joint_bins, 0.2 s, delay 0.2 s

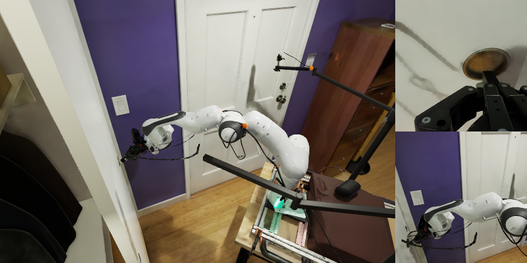R joints 5 57 15 -66 75 153 81, 859 282 175, 53 69 -49, 74 -66 -12, 0. Camera 50 852 1095, 38 -69 -62, -88 -48 0

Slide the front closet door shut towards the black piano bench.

129 129 129 129 126 131 129 1
